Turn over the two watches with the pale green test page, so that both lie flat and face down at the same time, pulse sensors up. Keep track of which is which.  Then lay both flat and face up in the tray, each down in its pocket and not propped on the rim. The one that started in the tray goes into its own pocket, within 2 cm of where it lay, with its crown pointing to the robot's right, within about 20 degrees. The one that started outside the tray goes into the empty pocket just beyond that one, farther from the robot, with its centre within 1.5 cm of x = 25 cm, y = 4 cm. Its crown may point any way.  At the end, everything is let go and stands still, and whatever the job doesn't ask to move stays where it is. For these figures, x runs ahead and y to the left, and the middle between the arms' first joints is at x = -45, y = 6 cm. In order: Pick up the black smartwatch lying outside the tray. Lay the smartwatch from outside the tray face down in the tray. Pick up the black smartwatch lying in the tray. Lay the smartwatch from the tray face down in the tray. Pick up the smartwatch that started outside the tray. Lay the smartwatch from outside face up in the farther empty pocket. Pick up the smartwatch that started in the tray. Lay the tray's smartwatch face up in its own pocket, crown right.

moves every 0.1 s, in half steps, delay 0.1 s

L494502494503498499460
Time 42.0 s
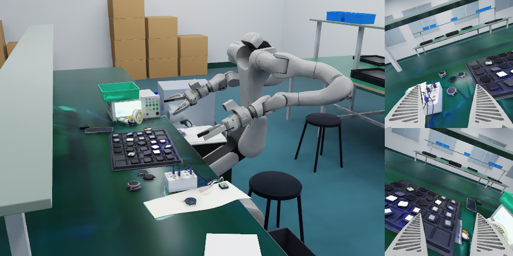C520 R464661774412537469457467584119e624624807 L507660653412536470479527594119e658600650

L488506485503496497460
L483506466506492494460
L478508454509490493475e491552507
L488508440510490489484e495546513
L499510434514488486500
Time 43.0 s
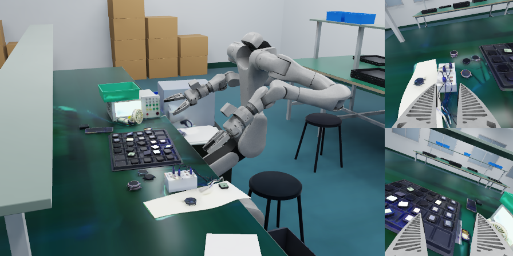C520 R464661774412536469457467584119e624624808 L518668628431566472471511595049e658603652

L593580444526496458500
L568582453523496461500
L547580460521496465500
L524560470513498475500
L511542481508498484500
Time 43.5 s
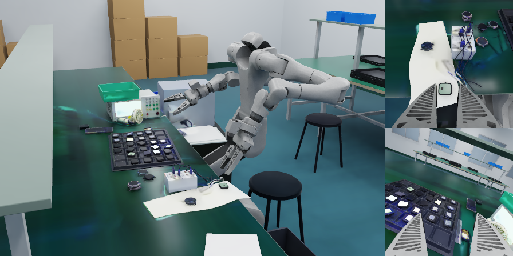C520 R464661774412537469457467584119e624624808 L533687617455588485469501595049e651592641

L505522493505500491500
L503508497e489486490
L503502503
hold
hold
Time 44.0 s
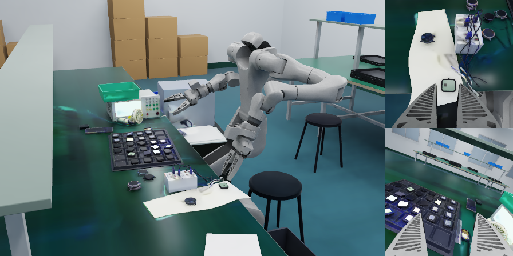C520 R464661774412537469457467584119e624624809 L534690616458590486469500595049e646589637

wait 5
L498506499
L494514498
L492526497500502500500
L489532496498504499500
L485534495
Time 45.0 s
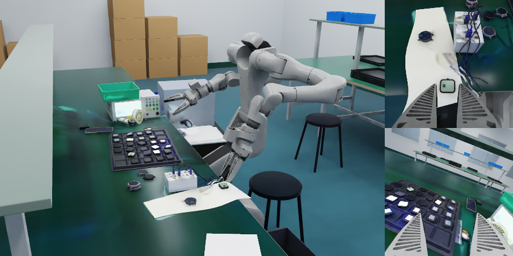C520 R464661774412537469457467584119e624624809 L532694617458590488471500596049e644590636

L484532492499502502500
L488524493
L491516495
L493508495
L495504496
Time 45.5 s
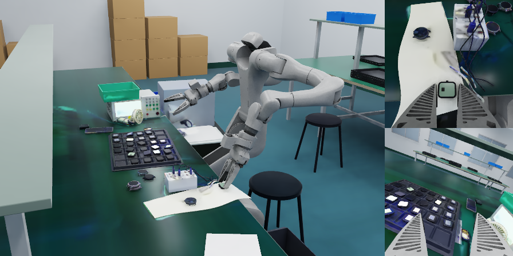C520 R464661774412537469457467584119e624624809 L530700616458590488472499596049e642591634

L499502497
L499502496
hold
hold
hold
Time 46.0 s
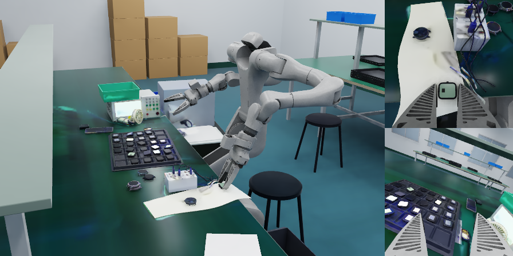C520 R464661774412537469457467584119e624624809 L530700616457590488472500596049e641591634

hold
L500500500500502500478
L500500500500502500478
L502500501500500500487
L503500499498500499488
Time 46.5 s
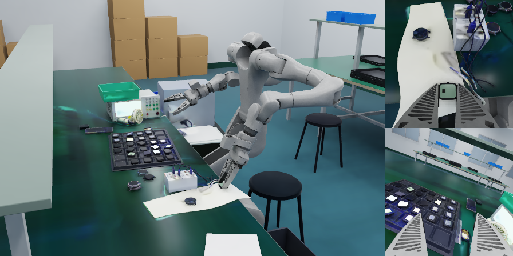C520 R464661774412537469457467584119e624624809 L529700616457590488472499596041e641591634

L501500498499500497488
hold
hold
L502492501
L502484501
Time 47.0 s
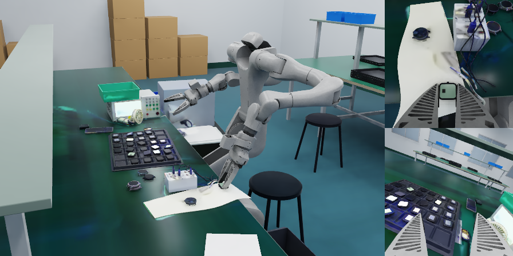C520 R464661774412537469457467584119e624624808 L529700615458590487472500596041e642591634

R501498498 L499466504501500503490
R503498499498500499500 L498454506
R509490493488496498500 L492438521504504508490
R516480487480492497500 L484424532503508514490
R525468479470488495460 L469418555507510522490
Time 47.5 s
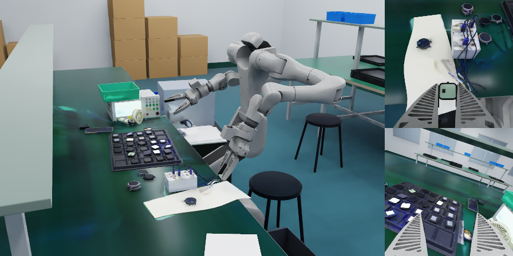C520 R466659773414535464454474585119e624624808 L527686618452587490474498597041e646591637

R530460475462484493460e506490502 L460418569509514529490
R531456473461482490460e494506517 L452420578512518532490
R533462467460478488477 L447424576511518534490e537516539
R528464463459476485485 L438428576510520536490e526516533
R521464465459476483500e454554549 L441436581511522534490
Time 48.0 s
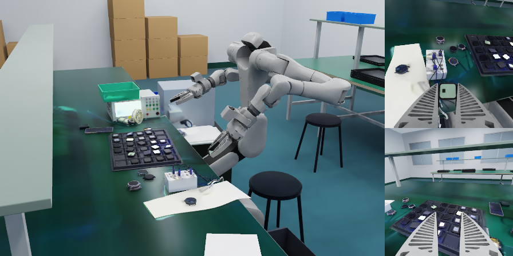C520 R474648765426526439439510579051e620628812 L515667637430571506493484598041e654596646

R518462457461472479500e436564570 L438440584511524534490
R519468454463470478500 L434440582509526535490
R514468450464468476500 L432442582509528535490
R509468452463468474500 L432444582509530533490
R503470450466466471500 L434448576509530533490
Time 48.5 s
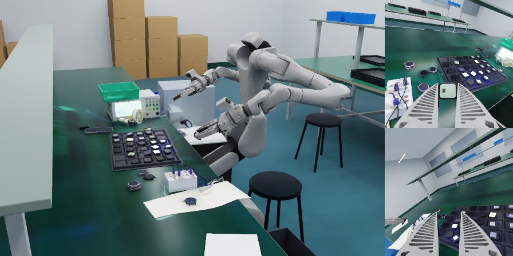C520 R479639755449514415429549551051e601643825 L500654658417547530522477595041e653603646

R498474452467468469500 L435450574507530532490
R494476453469470468500 L438452571505530532490
R492478450470470466500 L441452570504530529490
R488480451471470464500e389512536 L446450567504530529490
R484482451471472464500e400498540 L447450564502530529490
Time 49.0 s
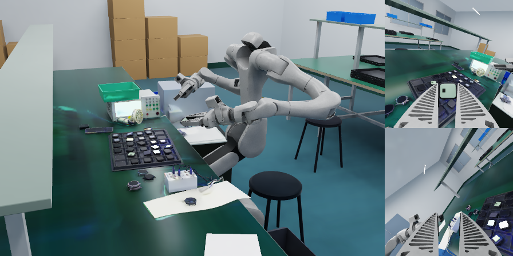C520 R479632742477497403442580512051e573653833 L486644678420524555551480583041e640610637

R478490456473474463500 L451448559501528528490
R476488455474476461500 L454446558498528529490
R475488452475476459500e415494512 L461444556499526527490
R472490454475478459500e419490513 L463440550497526526490
R463494455475482457500 L467436550497526526490
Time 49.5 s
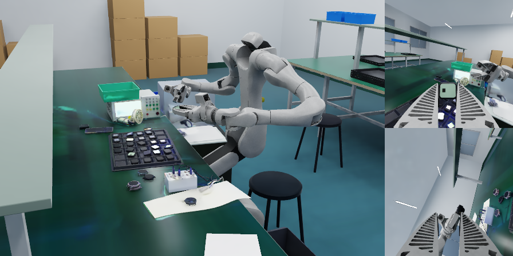C520 R476630730495477403477595479051e552654836 L478635695433507574573491567041e620613627

R463492455475484457500 L468432546494524528490
R466494458478486460500 L475434540493520525490
R471492464483488466500e450498486 L478436532494518521490
R477494475487492478500e460494498 L485454522497512514490
R479498486492496486500 L488466510498506510490
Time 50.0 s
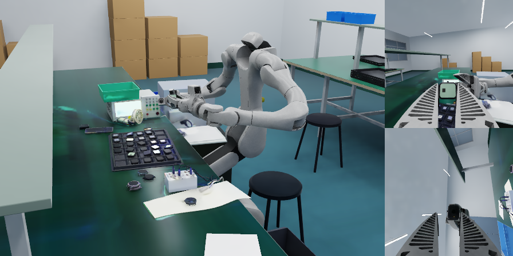C520 R470629720496461408513591461051e541655833 L473623706446499584584507553041e605616623

R486496493496498494500 L494486504
R492498497 L498494499
hold
hold
hold
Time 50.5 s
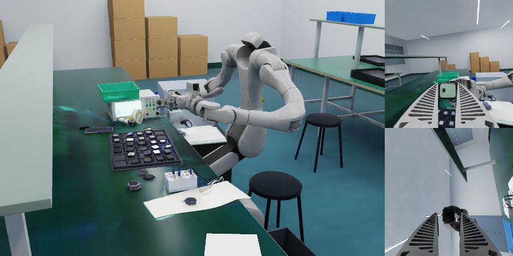C520 R468629719496460409515590460051e538654833 L473621707447498585585508552041e603617623

R500498494
R502494488
R504486476
R505480468
R507474462e497500501
R507472458e496500499
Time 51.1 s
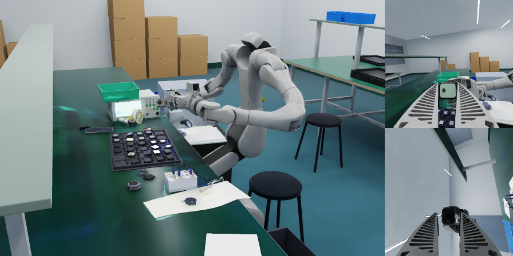C520 R469626713496460409516590460051e538655832 L473621706447499585585508553041e603617623

R504478465
R503482474
R502488484
R502490490
R500494494
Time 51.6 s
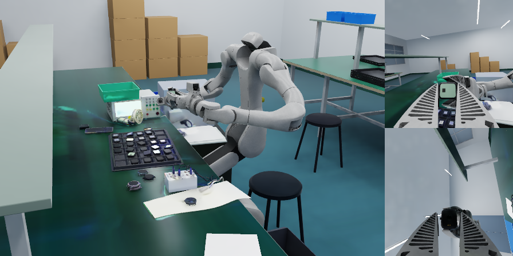C520 R470622707496460408515590460051e537655831 L473621706447499585585508553040e603617623

R499496496
hold
hold
hold
R498498499500500500472
R500498500500500500472
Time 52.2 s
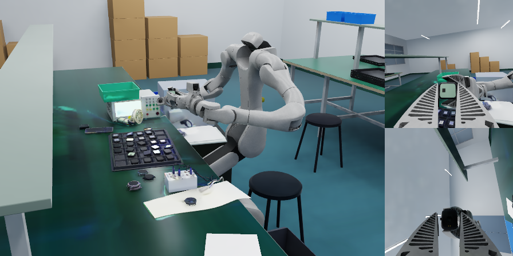C520 R471622707496460408515590460037e537655831 L473621706447498585585508553040e603617623

R499498502500500500487
R499498502500500500488
R499498502500500500488
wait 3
L498502499500500500514
L498502499500500500507
L498502499500500500504
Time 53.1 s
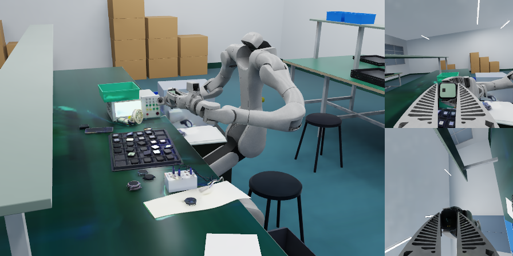C520 R470622707496460408516590460036e537655831 L473621706447498585585508553048e603617623

hold
hold
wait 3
R499504504 L503498497
R497506508 L506498494
R495514513504500501490 L508492484
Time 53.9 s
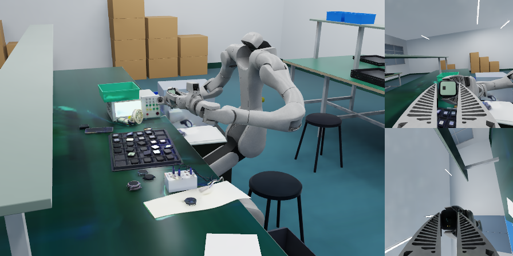C520 R470622708496460409515590460036e536654832 L473621706448499585585509552046e603616623

R494520517505500504490 L508488477501498496500
R500526511514496514490 L497484478502494490500
R507528505520494522490 L488486485500490483500
R514526490529490532490 L471484492499486478500
R522526480534488536490 L462486499499486474500
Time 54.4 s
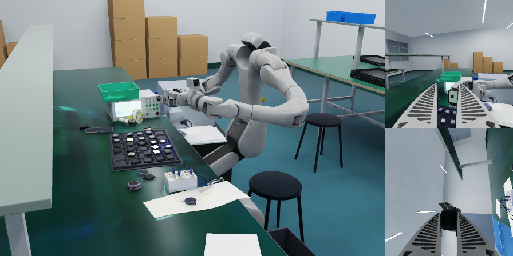C520 R471627709505472404504596473036e531651835 L471616701442503581581500558046e605611622

R525524477536486541490 L455486501497484473500
R527526478537486543490 L453484500495484473500e474486490
R528530476537486543490 L453494500495484473500e461494490
R528534476536484543490 L453492500494484475500
R525538477535484545490 L452500497492486474500
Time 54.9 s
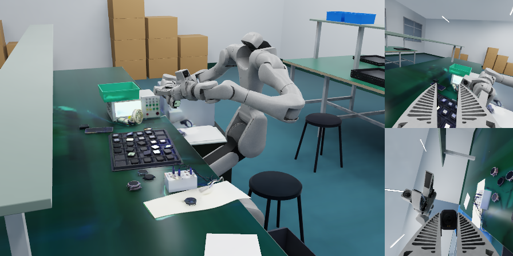C520 R479635703520509403470595502036e517642837 L459616701434521572570481569046e597605619

R523536478533484544490e437452496 L451502495489486472500
R522540480533484544490e437452492 L446506491486484474500e414496492
R513542481534484546490 L446510491485484476500e405498497
R516546480532482546490 L448528496486486474500
R518546481530482547490 L447538493482484472500
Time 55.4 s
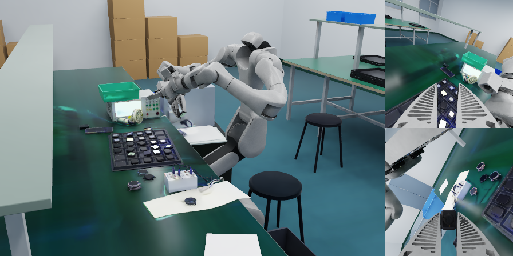C520 R485648698524546414436574522036e503633833 L446625699434546560553472580046e577602618

R518552481528482546490e449470464 L447552493481484472500
R519558482528482546490e451470459 L447560493478484473500e399454521
R511558483526484546490 L448578492476484472500e401450528
R511560481524482545490 L444580484475482474500
R514566484521484542490 L447592489475482476500
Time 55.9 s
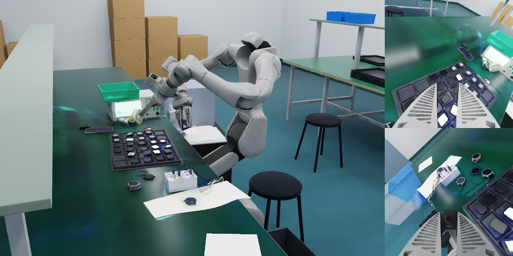C520 R491666695512573433411538525036e493629823 L434649696443573538531477592046e551595625

R512564485516484538490e482498462 L455602494474484478500
R512566490516486533490e487498472 L460608498474486478500e414476562
R504560489512490532490 L462612499476486478500e416474572
R504552489509492527490 L462588495479486486500
R511550493507492522490e497502486 L467578497481488489500
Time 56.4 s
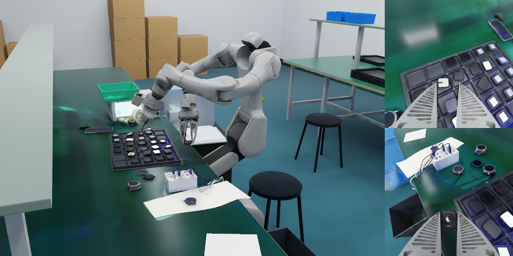C520 R493683692496583444402508518036e490630815 L426678694456589513515494599046e531591639

R508536496505494515490e491488497 L481558499486492491500
R496512494501498509490 L488536504491494495500e472482537
R491502495500500506490 L491516501e488480517
R496502499 L490494503
L495492502
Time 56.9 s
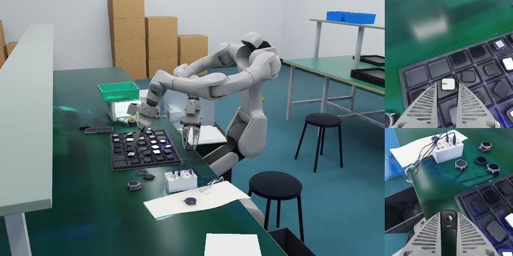C520 R495689692492584446401500515036e490630813 L423687693460592504511501599046e524589648

hold
hold
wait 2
R499506496 L497506501
R498512493 L496512501
R498522487 L490524498
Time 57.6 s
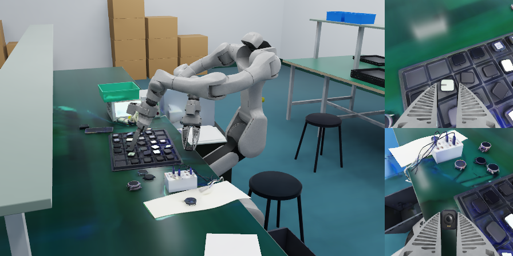C520 R494690691491583446401499515036e490631813 L422688694460592504511500599046e523589649

R499532485e496500492 L488534498
R501536485e498498493 L490538498e490502516
R491528484 L492538499e493502514
R495522490 L489522496
R501520496 L494514494
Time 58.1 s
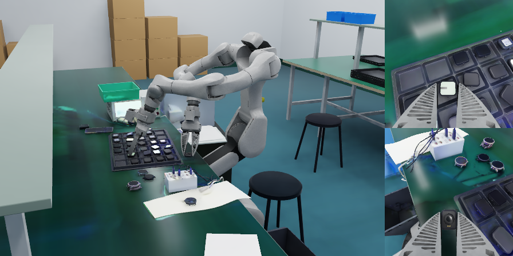C520 R493697688491583446401499515036e491632811 L420696693460592504511500599046e522590652

R503514499 L500512494
R502510501 L503512492
R502508501 L503510492
R502506501 L502508494
R502506501 L504506495
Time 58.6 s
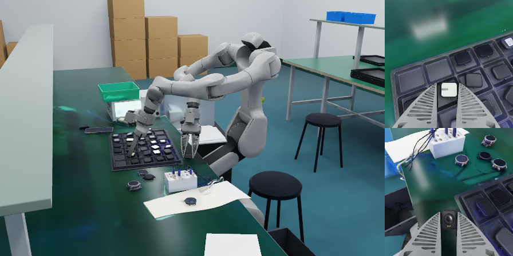C520 R494699688491583446401499515036e491632811 L420697692460592504511500599046e521591652

R502504501e496492501 L503504497
R502504501e496492501 L501504496
R500500500 L500500500
R500500500
hold
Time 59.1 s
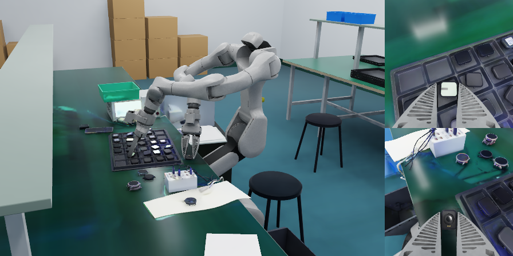C520 R494699688491584446401500515036e491632812 L420697693460592505511500599046e522591652

hold
hold
hold
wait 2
R502500501500500500514 L500500500500500500481
R502500501500500500510 L500500500500500500481
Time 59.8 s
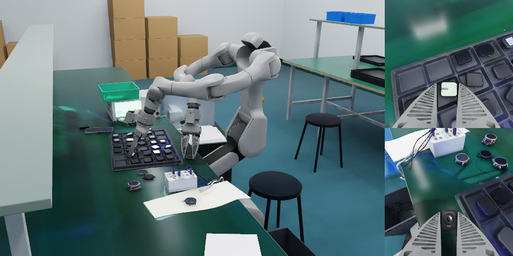C520 R494699688491584446401500515037e491632812 L420697692460592504511500599040e522591652

R500500500500500500508 L500500500500500500488
L500500500500500500488
L500500500500500500488
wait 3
R500492500 L500492500
R500484500 L501486498
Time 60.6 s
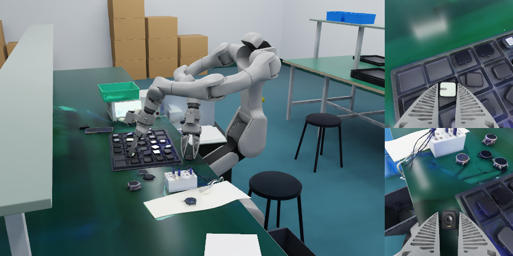C520 R494699688492584446401500516044e490631812 L420697692460592504510500599040e522590651

R496466499 L501468496
R492452497 L502454494502502501490
R485450495494498504500 L510448489508506503490
R479454492489498507500 L519448482512510502490
R472470494483496506508 L535458474521514501490
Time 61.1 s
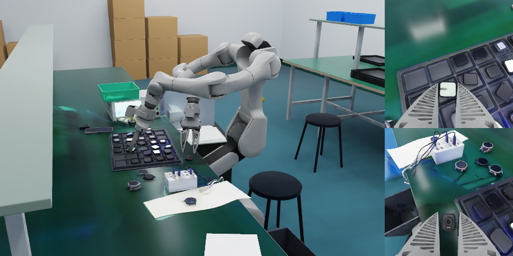C520 R493690688491582443401499515044e490629814 L422688692460591511514495599040e526588645

R469482493477494504508 L541466468525516501490
R472494501476494502505 L547476464529514498490
R473494505476494502500 L551480470531512496490
R472490507474494501500 L552480474534510493490
R471488509473496499500 L551480478536508490490e531478473
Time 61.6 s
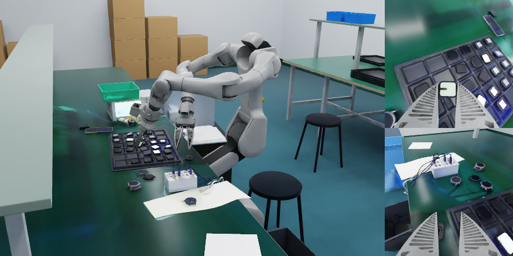C520 R485685686492567426400498509050e497627830 L433680687464584540527468591040e537585633

R473486516471496498500 L548476479538502488490e521478482
R470484519469494497500 L539462480540498489490
R470480525466494494500 L540460485545494487490
R467476526464496493500 L546466489549492484490
R468472531463496495500 L550472492549490482490
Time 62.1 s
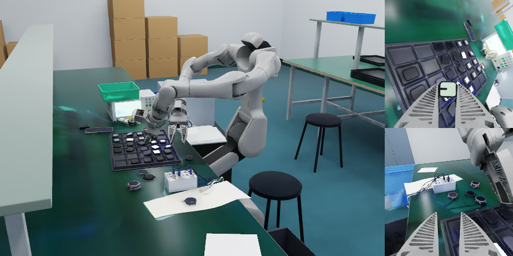C520 R478678689499542409400503503050e507626844 L445672686473566570520432571040e542584628

R472470530464494493500 L550474497550486480490
R475468533464496493500 L546474502552484481490
R476464532463498491500e529536496 L545474506552482481490
R480462531463496491500e526544488 L543476509551480482490
R484466532464496489500 L542474509551478482490
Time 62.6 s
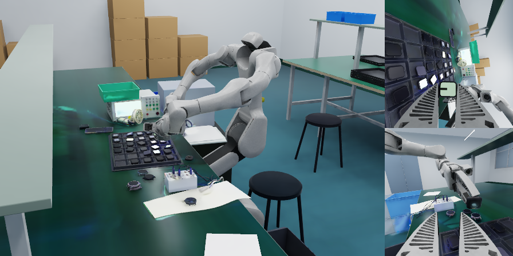C520 R471667697505510401400509496050e514630846 L455663687469533589500406535040e547592626

R484462532465498490500 L543478511551476482490e553540477
R479456533465500491500 L543482511549476484490e561538478
R483462530469500493500 L534484506541478487490
R487468525473500492500 L531488507536480490490
R492476516481500495500 L523496506526484492490
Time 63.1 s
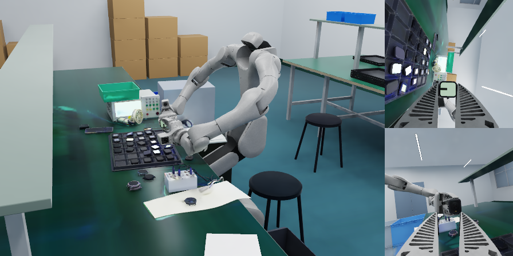C520 R467657705506480402402516491050e517639841 L463654691453499588487401492040e559601621

R496486511488500498500 L518506504517490494490
R498494506 L508504501508496496490
L504502501
hold
hold
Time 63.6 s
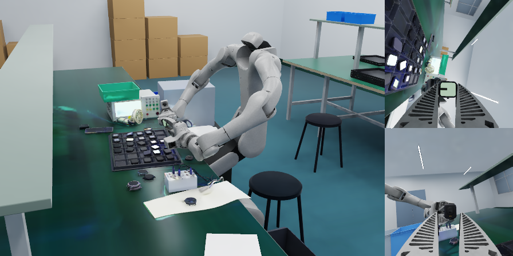C520 R466656707505476403402516490050e518642838 L465655691450494586484403484040e564604620

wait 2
R499496491
R500494483
R500490464499498502500
R503486450
R500486447501498504500
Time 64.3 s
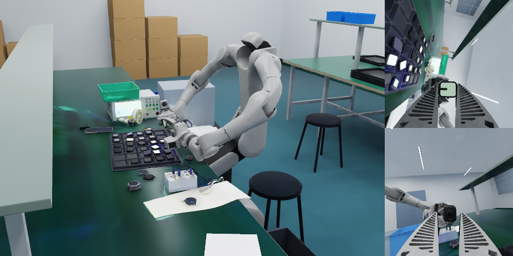C520 R466653701506475403402516490050e517643836 L465655691449494586484403484040e564604620

R503488452
R503492467
R507498481
R508502490
R506502494
